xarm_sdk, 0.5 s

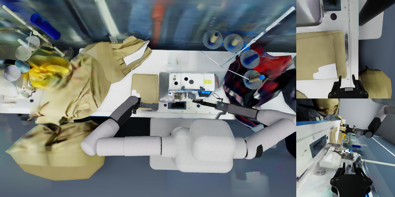R 264 -49 145, 18 98 -2, -14 5 99, 25. L 215 353 57, -2 6 -100, -100 2 2, 38. Camera 79 250 1416, 15 1 -99, 3 -100 0
right.set_servo_cartesian([264.4, -49.1, 144.9, 91.3, 8.6, 169.6])
right.set_gripper_position(306)
left.set_servo_cartesian([215.1, 352.7, 57.1, 179.0, 3.4, -91.2])
left.set_gripper_position(464)

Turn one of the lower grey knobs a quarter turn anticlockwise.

right.set_servo_cartesian([266.3, -48.1, 145.3, 91.4, 8.5, 169.8])
right.set_gripper_position(152)
left.set_servo_cartesian([215.3, 352.7, 57.4, 179.0, 3.4, -91.3])
left.set_gripper_position(462)
